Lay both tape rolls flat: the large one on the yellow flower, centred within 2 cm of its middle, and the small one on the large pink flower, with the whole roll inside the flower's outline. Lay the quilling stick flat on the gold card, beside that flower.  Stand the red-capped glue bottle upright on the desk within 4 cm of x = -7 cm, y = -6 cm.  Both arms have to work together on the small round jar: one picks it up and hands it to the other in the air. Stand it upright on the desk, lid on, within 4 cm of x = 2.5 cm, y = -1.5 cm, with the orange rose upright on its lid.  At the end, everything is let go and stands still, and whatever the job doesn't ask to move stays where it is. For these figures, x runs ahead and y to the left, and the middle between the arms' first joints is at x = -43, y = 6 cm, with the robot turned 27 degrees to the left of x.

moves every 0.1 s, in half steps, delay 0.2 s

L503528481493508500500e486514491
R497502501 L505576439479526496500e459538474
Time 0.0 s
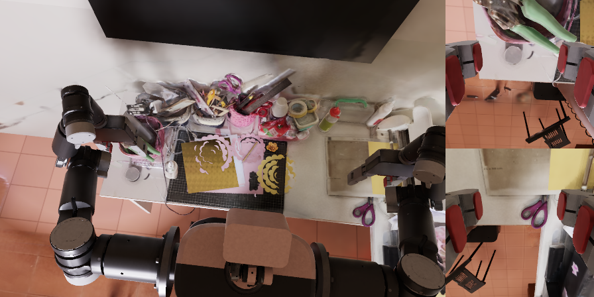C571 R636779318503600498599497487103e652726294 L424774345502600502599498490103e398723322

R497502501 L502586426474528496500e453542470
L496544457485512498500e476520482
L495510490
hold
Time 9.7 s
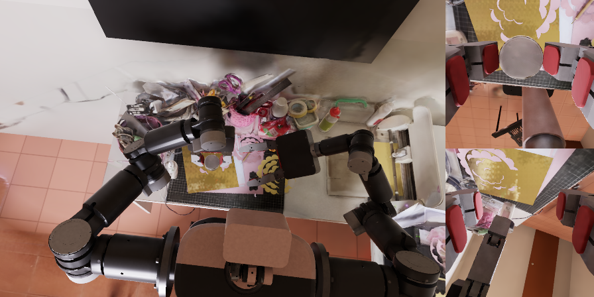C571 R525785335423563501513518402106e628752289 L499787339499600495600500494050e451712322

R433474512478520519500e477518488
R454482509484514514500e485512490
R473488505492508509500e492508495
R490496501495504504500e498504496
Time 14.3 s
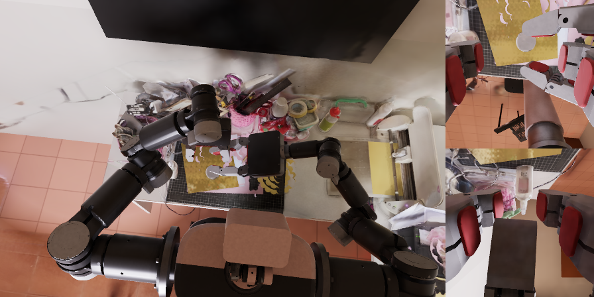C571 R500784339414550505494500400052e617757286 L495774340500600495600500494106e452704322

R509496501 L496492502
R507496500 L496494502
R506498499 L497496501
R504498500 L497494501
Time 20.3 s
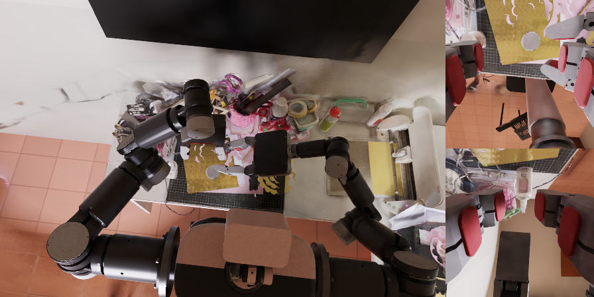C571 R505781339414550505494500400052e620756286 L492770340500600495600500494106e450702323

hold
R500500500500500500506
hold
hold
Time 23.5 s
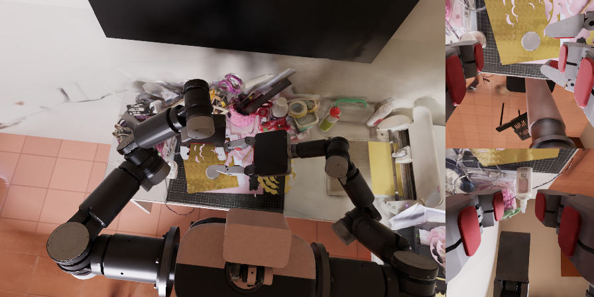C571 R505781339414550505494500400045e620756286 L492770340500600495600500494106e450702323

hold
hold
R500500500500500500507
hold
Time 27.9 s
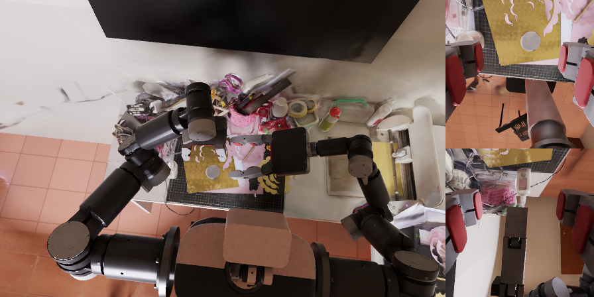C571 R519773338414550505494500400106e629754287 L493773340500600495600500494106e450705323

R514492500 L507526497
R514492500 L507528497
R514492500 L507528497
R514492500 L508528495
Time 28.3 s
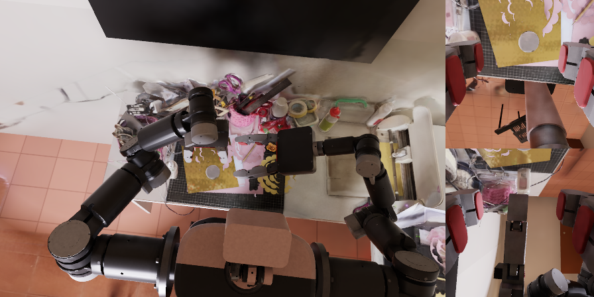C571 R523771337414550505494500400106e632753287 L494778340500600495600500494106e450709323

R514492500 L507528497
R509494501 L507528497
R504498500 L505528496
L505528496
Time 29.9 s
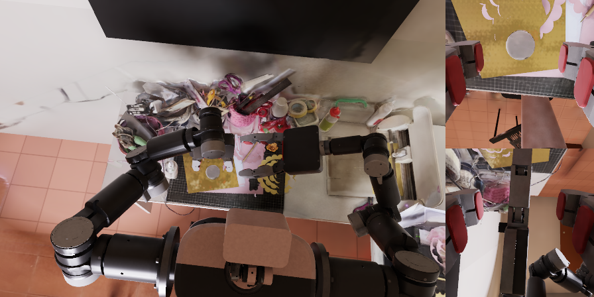C571 R527769337414550505494500400106e634752287 L499800338500600495600500494106e450723321

L501510498
L500510500
L500510500
L500510500
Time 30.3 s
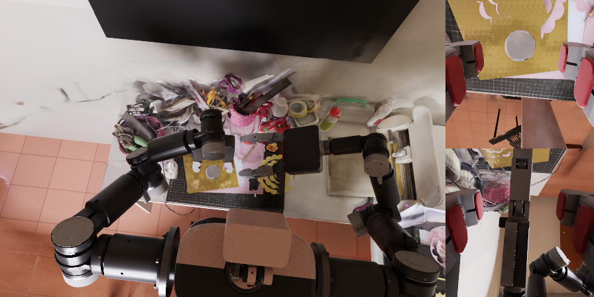C571 R527769337414550505494500400106e634752287 L500802338500600495600500494106e450724321

L500510500e504514493
L500508500e504514493
L502508497
L499508497
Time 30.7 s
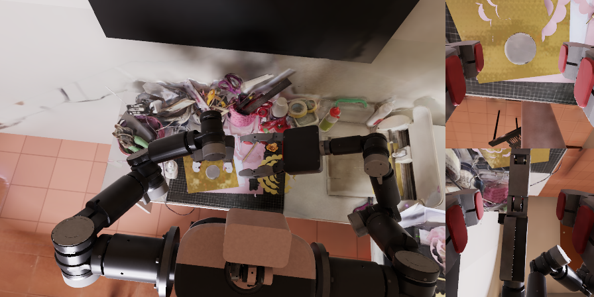C571 R527769337414550505494500400106e634752287 L500804338500600496600500494106e450726320

L500506500
L500506500
L500504500
L500504500
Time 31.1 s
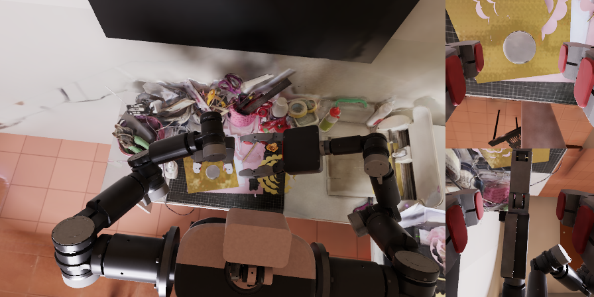C571 R527769337414550505494500400106e634752287 L500805338500600495600500494106e450727320

L500506500
L500506500
L500504500
L500504500
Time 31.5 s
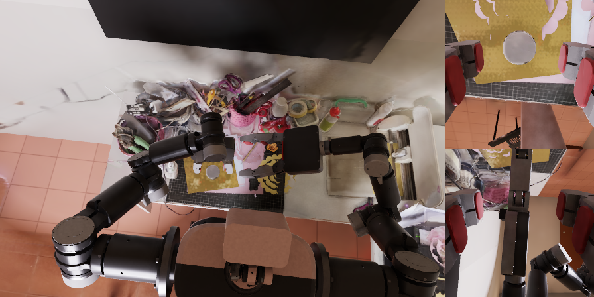C571 R527769337414550505494500400106e634752287 L500806338500600495600500494106e450728320

L500506500
L498506499
L498504499
L500504500
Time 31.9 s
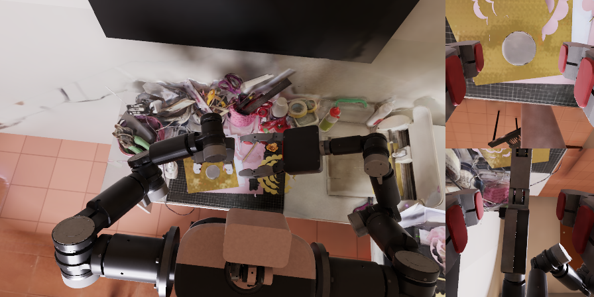C571 R527769337414550505494500400106e634752287 L500808338500600495600500494106e450728320

hold
Le506508494
Le506508494
hold
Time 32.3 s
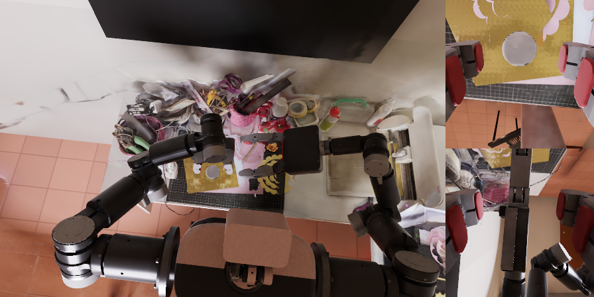C571 R527769337414550505494500400106e634752287 L499808338500600496600500494106e450729319

hold
hold
hold
L499510497500500500479
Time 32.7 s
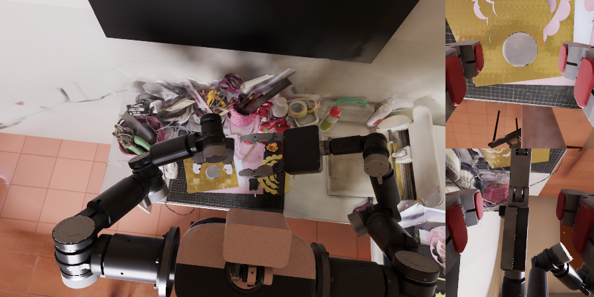C571 R527769337414550505494500400106e634752287 L500808338500600495600500494106e450730319

L500518496500500500479
L499522497
L499522497500500500494
L499522497
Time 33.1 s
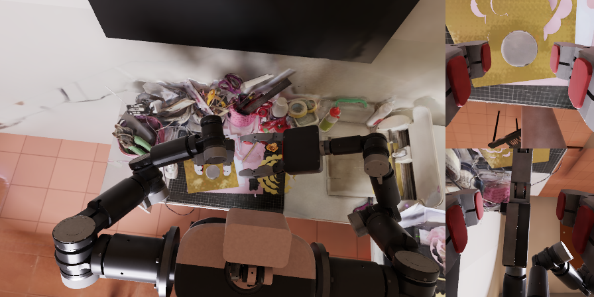C571 R527769337414550505494500400106e634752287 L500811337500600495600500494084e450731318

L498522499500500500507
L500522500
L500522500500500500505
L498516499500500500485
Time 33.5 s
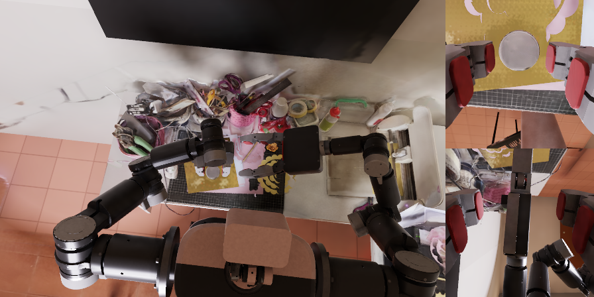C571 R527769337414550505494500400106e634752287 L500815337500600495600499494080e449734317

L498510499500500500487e507514488
L500506500500500500489e510512488
L502504497500500500487
hold
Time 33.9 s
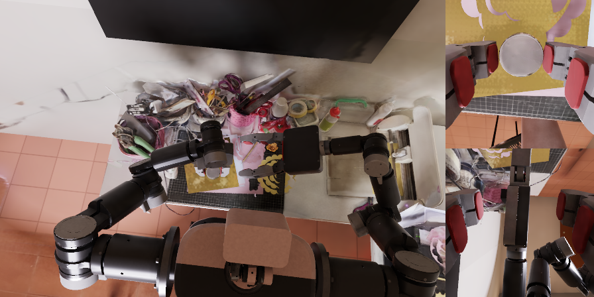C571 R527769337414550505494500400106e634752287 L500818337500600496600499494055e449736316

L500500500500500500505
hold
hold
hold
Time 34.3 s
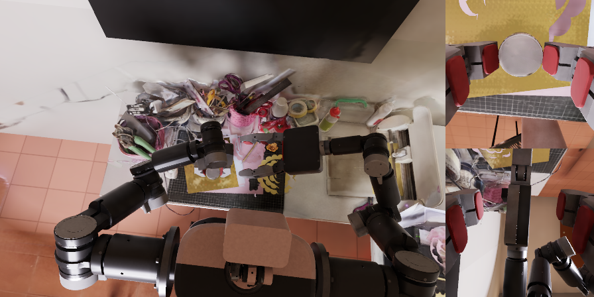C571 R527769337414550505494500400106e634752287 L499818337500600496600500494050e450737316

hold
L500494500
L500488500
L500480500
L501474503
L501482503
L501482503
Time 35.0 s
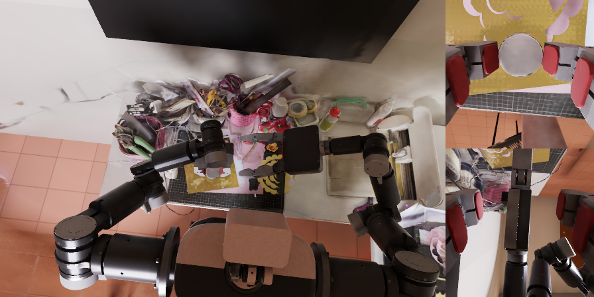C571 R527769337414550505494500400106e634752287 L499815337500600496600500494050e450736316

L499474502
L501470503
L501474503
L501474503
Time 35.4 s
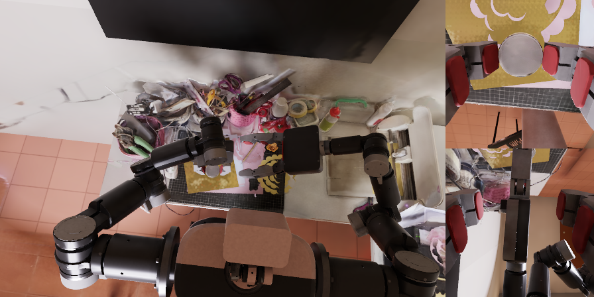C571 R527769337414550505494500400106e634752287 L499810338500600496600500494050e451733317

L501472503
L501470503
L501470503
L501470503e497470512
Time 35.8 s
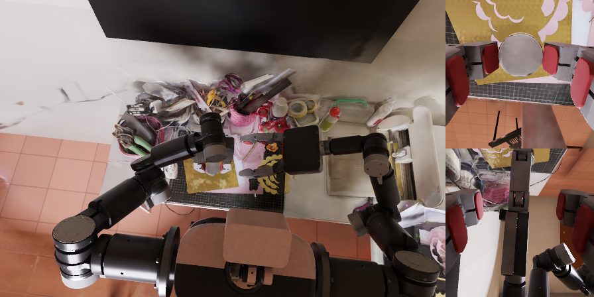C571 R527769337414550505494500400106e634752287 L499804338500600496600500494050e452729318

L500484500e493476512
L498484503
L498476503
L500470504
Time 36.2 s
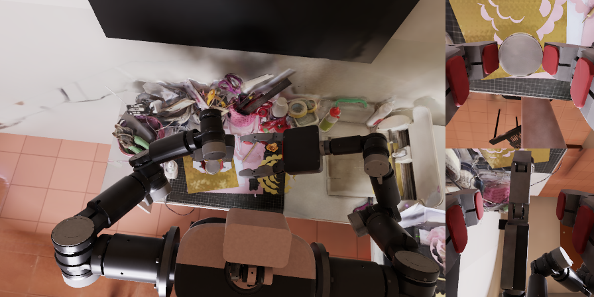C571 R527769337414550505494500400106e634752287 L500800338500600496600500494050e452724320

L501470503
L501474503
L501476503
L501472503
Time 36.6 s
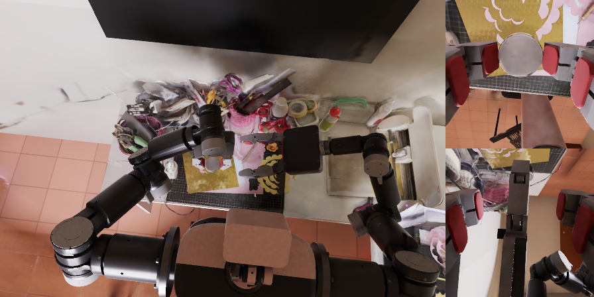C571 R527769337414550505494500400106e634752287 L499794339500600496600500494050e452721320

L499470502e498468506
L499482502e496476507
L498486503
L499482502
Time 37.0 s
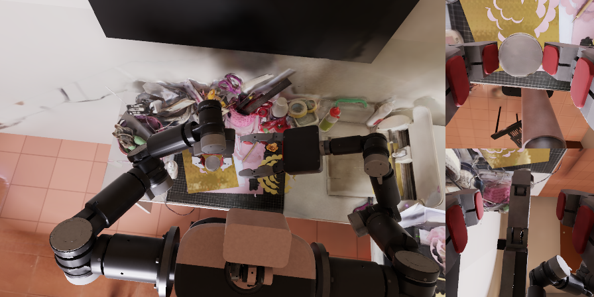C571 R527769337414550505494500400106e634752287 L499789339500600496600500494050e453716321

L501488503
L502496501
hold
hold
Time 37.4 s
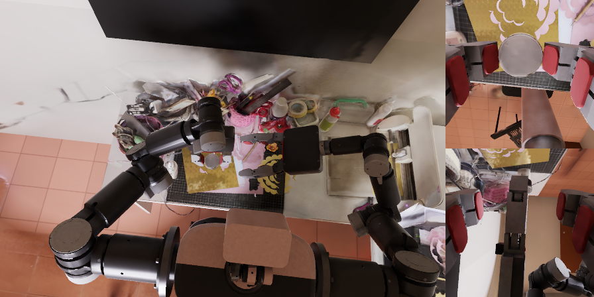C571 R527769337414550505494500400106e634752287 L499787339500600496600500494050e453714321

hold
R490506501
R478512501
R474514500
R479514499
R479512499
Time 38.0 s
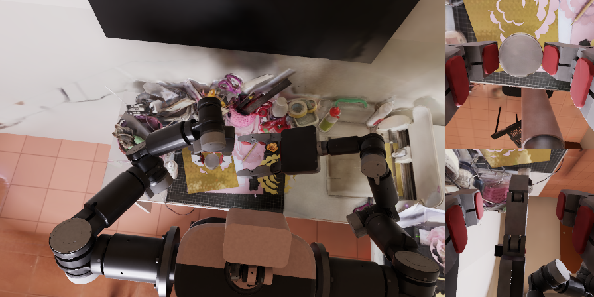C571 R523770337414550506494500400106e632753287 L499787339500600496600500494050e453714321

R476514501
R474514500
R475514498
R475514498
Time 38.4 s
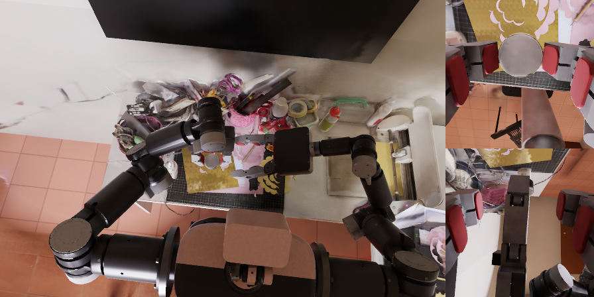C571 R519773338414550506493500400106e629754287 L499787339500600496600500494050e453714321

R476516501
R483510501
R482510498
R477514499
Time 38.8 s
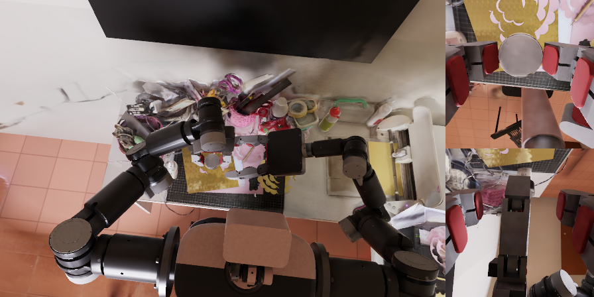C571 R514776338414550505494500400106e626756286 L499787339500600496600500494050e453714321

R475514498
R477514499
R477514499
R481510500
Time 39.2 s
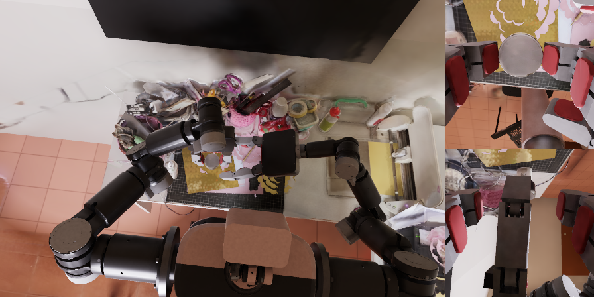C571 R510779338414550506493500400106e623756286 L499787339500600496600500494050e453714321

R483510501500498500493
R481510500500498500493
R481510500
R483508501
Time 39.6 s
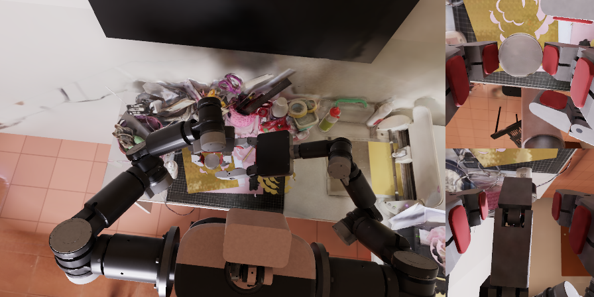C571 R506781338414550505494499400098e621757286 L499787339500600496600500494050e453714321

R486508500
R491506499
R491506499500500500489
R490506501500500500491
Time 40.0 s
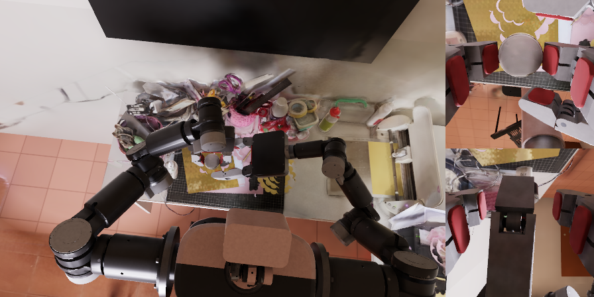C571 R503783338414550505494500400096e619757286 L499787339500600496600500494050e453714321

R490504501
R491504499
R491504499
R493506500
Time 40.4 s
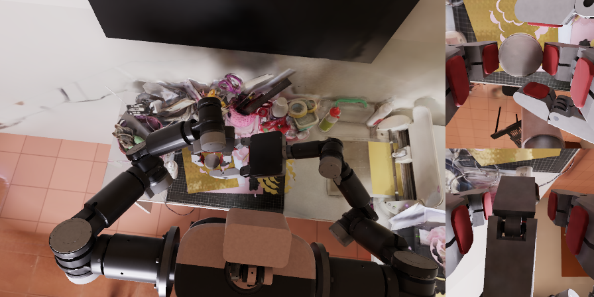C571 R501784338414550505494500400085e617757286 L499787339500600496600500494050e453714321

R493504500
R493502500500500500495
R494502501500500500493
R496504500
